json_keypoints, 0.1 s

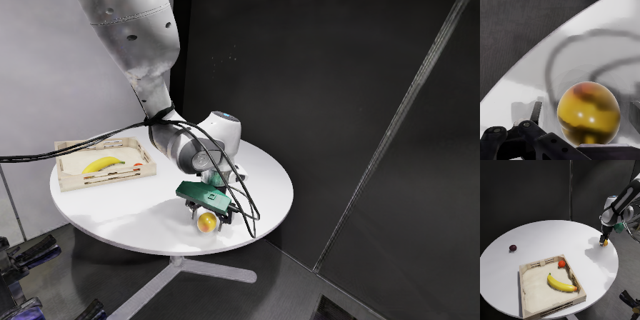R 597 -142 22, -1 0 -100, -26 96 0, 88. Camera 196 -432 502, 78 44 -44, 56 -80 20
{"arm": {"points": [598.0, -141.6, 142.0, 611.5, -193.6, 22.0, 583.1, -89.8, 22.0]}}

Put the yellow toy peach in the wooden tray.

{"arm": {"points": [598.9, -139.6, 140.1, 607.0, -172.9, 20.1, 589.4, -106.8, 20.1]}}
